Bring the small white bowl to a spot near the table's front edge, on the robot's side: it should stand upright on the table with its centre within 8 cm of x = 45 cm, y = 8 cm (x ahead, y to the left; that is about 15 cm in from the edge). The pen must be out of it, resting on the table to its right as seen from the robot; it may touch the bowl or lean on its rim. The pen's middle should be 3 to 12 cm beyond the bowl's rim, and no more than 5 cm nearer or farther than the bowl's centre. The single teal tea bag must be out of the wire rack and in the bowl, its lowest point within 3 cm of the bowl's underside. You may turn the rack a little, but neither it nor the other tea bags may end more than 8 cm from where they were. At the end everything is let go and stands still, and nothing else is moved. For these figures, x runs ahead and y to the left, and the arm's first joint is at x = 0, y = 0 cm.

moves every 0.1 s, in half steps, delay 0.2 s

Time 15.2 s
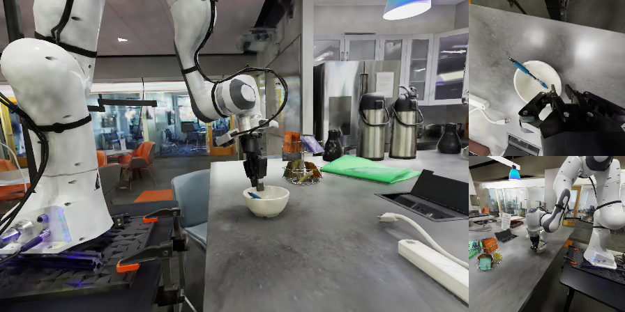C508 R519554431509597478467523591032e450405395

R497444457499454533500
R501470445498444539500
R503490442498442542500
R504498447500442543500
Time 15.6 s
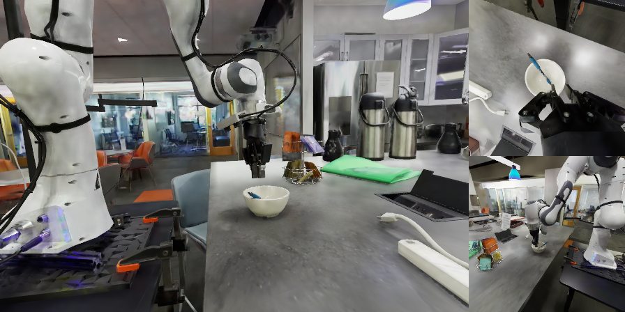C508 R519544425501597477447520583032e445402391

R505502453503442543500
R505506467503450538500
R506510477504458534500
R502512494504472527500
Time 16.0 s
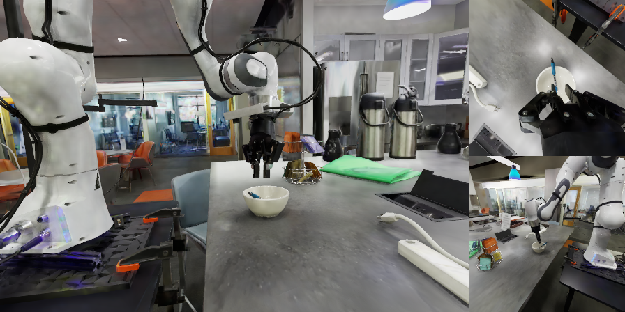C508 R521542415491596474424510564032e447402389

R500512507505484518500
R497512515506492513500
R495510518505496511500
R494510516506498509500
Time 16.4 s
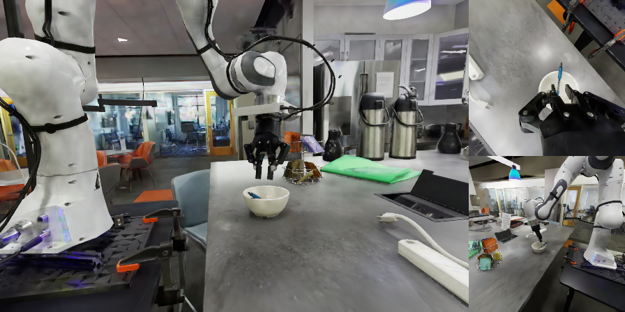C508 R522542412487595472416505555032e449403389

R494508516504500508500
R498508511503500507500
R498506506
R499504504
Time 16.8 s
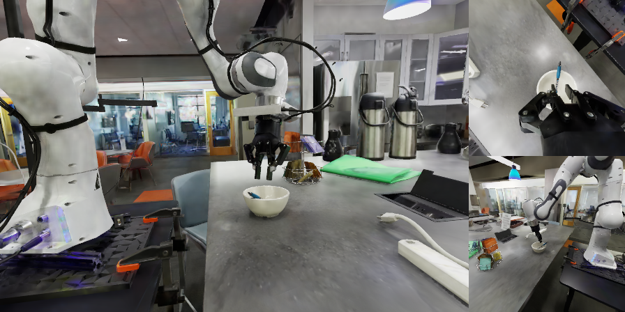C508 R521543414484595473416502554032e450403389

hold
hold
hold
hold
